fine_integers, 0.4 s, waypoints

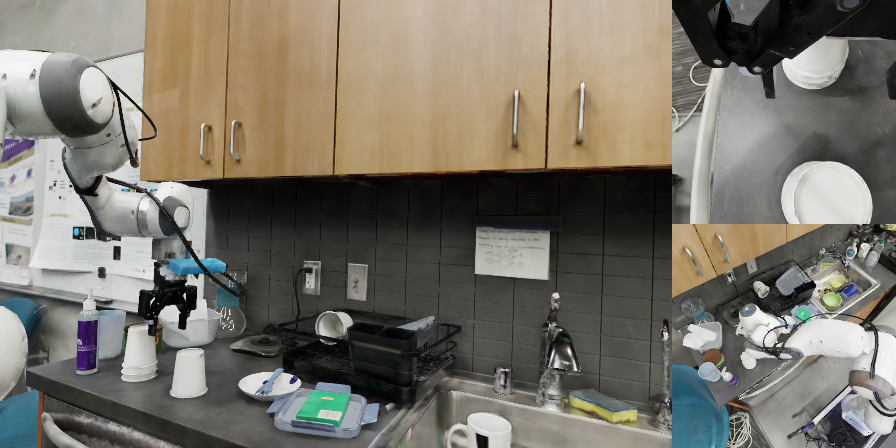R 571 222 124, -3 0 -100, 99 -10 -3, 80. Camera -173 -529 381, 91 41 1, 41 -91 3
57114,22226,12388,-23155,-21017,352,8029

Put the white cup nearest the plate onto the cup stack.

56438,14297,11248,-23078,-21301,31,7990
